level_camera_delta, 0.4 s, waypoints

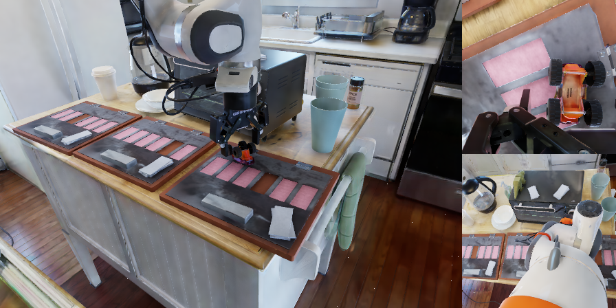R 11 359 604, -1 100 0, 83 1 56, 88. Camera 410, -2 52 85, 100 3 0

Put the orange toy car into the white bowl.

R501518504500500499460
